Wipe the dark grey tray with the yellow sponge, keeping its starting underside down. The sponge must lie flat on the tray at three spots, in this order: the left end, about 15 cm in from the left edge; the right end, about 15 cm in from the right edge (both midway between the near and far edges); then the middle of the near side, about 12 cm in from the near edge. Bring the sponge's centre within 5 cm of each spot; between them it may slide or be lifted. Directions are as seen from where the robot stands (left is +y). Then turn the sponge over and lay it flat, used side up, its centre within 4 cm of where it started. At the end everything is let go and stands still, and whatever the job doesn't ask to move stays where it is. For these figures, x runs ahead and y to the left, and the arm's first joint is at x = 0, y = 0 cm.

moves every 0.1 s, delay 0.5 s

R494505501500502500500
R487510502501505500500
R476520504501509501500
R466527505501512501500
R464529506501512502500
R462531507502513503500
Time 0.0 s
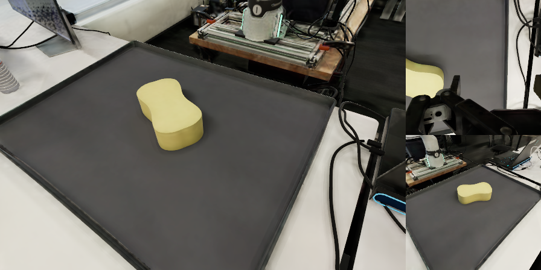C547 R532523370510598486577483438089e562440494

R461531507502513503500
R460531507502514503500
R469524506502511503500
R469524506502511503500
R467525506502512503500
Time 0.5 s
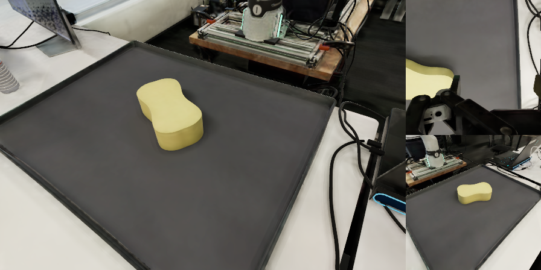C547 R525529372510599486571483431089e561439492

R462529507502513503500
R469524506501510502500
R468525506502511502500
R466526506502512502500
R462529507502513503500
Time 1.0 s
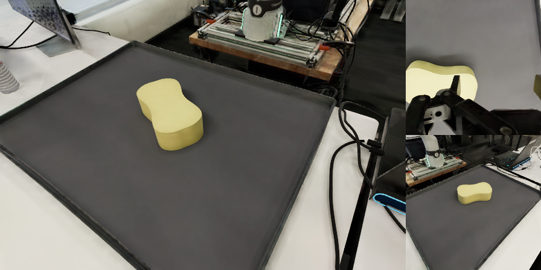C547 R512540374506599488559486420089e558438486

R470524506502510502500
R469526506502511502500
R467526506502512502500
R462528506502513502500
R469522505502510502500
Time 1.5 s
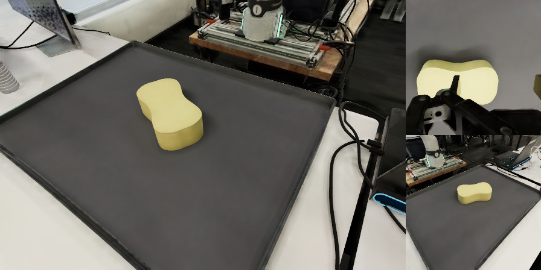C547 R500549376504599489547489413089e554438480

R467524504502511502500
R465524502502512502500
R460527502502513502500
R467522501502510501500
R466524501502511501500
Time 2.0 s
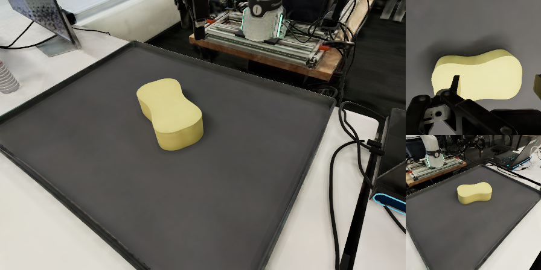C547 R489559379502600491534491407089e548439473

R464525501503512501500
R460528502503513501500
R467522501502510501500
R465524501502510501500
R463525502502511501500
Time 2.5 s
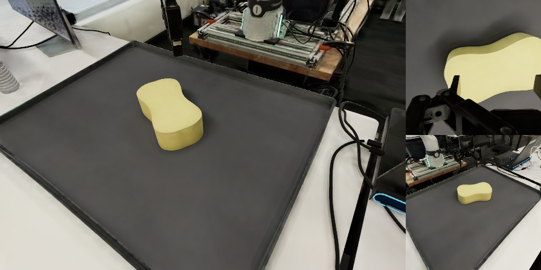C547 R479568382501600493521493402089e540440467

R460527503503513501500
R467522502502510501500
R468522501502510501500
R471520500502509501500
R472518500502508502500
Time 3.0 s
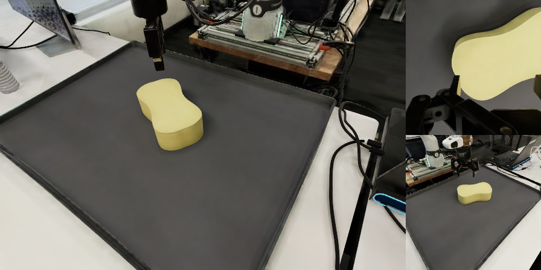C547 R469576384501600496509496400089e532443461

R474516500502507502500
R477514500501506502500
R482510500501505501500
R484508500501504501500
R486506500501504501500
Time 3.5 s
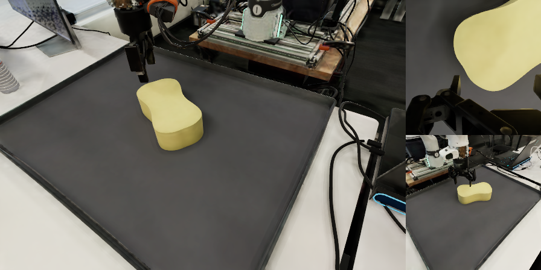C547 R458585386502600498495498400089e523448455

R487505500501504501500
R487506501501504501500
R487506501501503501500
R488505502501503501500
R491503501
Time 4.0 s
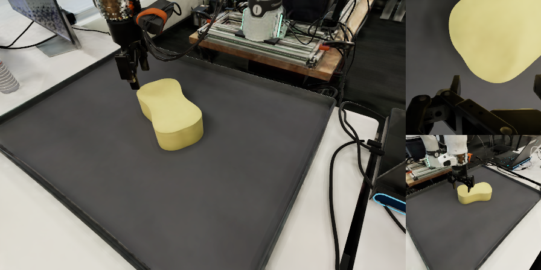C547 R452590386501600499488499401089e518451452

R493502501
R495500500
R495500500
R495499500
R495500500
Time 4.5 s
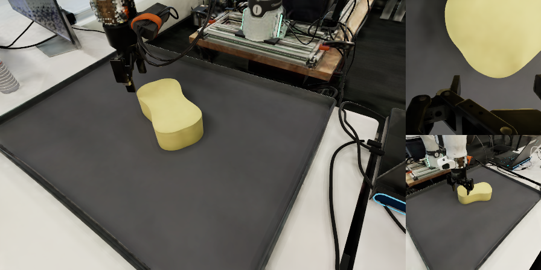C547 R449592387502600500485500401089e516453450

R496500501
R497500501
R498500501
hold
hold
hold
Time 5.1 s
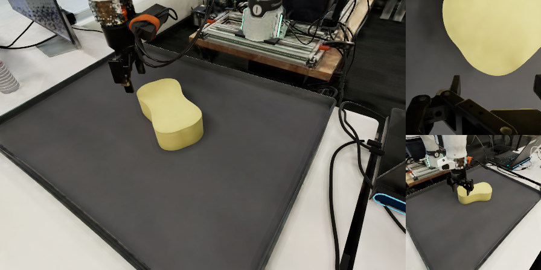C547 R448592387501600500484500401089e516453450

hold
R501508498
R501516497
R501529496
R501539496
R507535495
R513528494
R519515489
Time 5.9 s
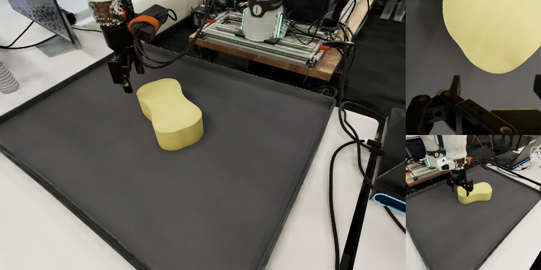C547 R448592387501600500484500401089e516453450

R524505485
R531499479499499501500
R538497475
R538497476
R541497476
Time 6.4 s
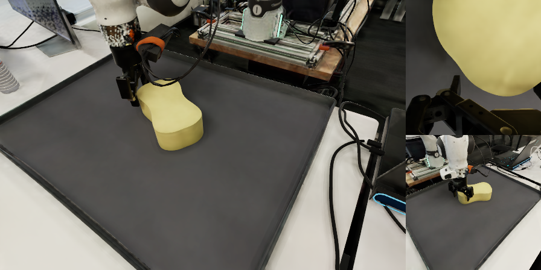C547 R450604386501600501483501401089e512458445

R541497476500499500500
R543496476
R532496484
R532496483
R533496482
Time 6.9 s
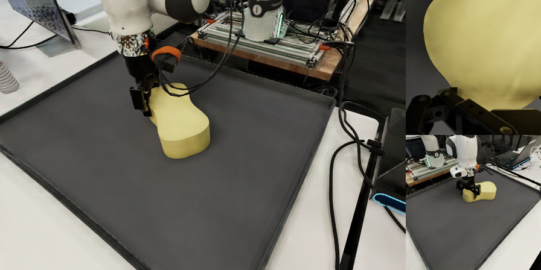C547 R459606377501600501484501401089e515459441

R537496477500499500500
R530496482
R531497480
R531497478
R535498474
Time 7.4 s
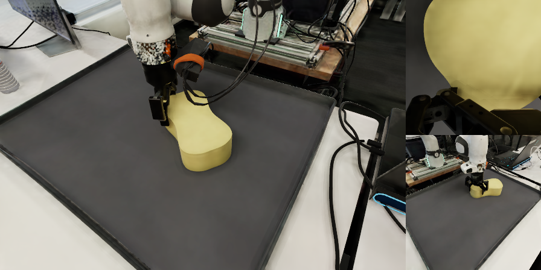C547 R471606368500600501485501401089e519459438

R537498472
R538500471501499499500
R528499479
R518499487
R504488496
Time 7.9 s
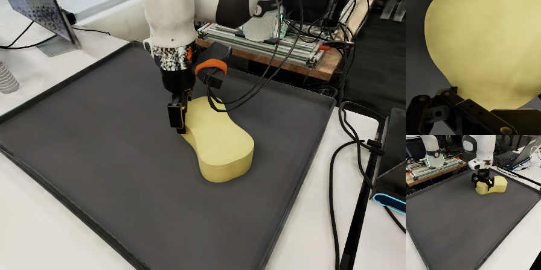C547 R482605360500600500486500401089e523459435

R496478501
R498461501
R504446500
R520453493
R534466487501501499500
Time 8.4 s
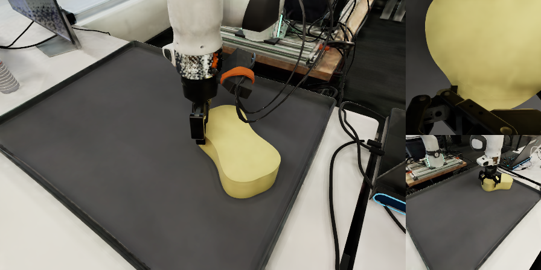C547 R493604350500600499487499401089e527460431

R545482482
R537494487
R536499486502502499500
R534502483502502499500
R537503478502502499500
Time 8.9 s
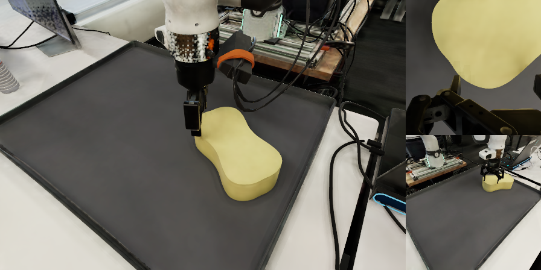C547 R493593346499600499486499401089e529457434

R530503482
R532504480502502499500
R533504478502502499500
R537504475502502499500
R531503481
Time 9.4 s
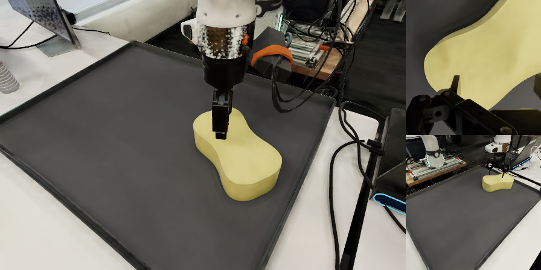C547 R506590339499600499484498401089e534456433

R529503482502502499500
R526502484
R524502485
R522502487
R520502489
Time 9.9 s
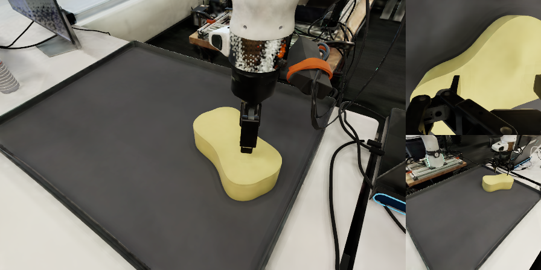C547 R516591331500600498482498402089e536459429

R515501493502501500500
R513501494
R512500496
R512500496
R512500496
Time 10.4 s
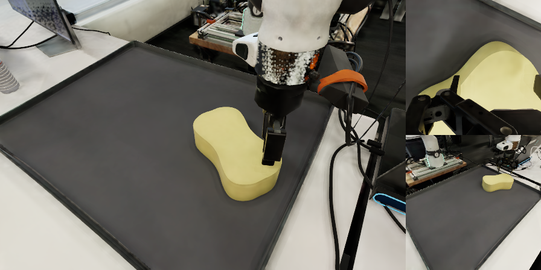C547 R526592325500600498480498402089e539462425

R512500496
R511500497
R509500499
R507500501
R505499502
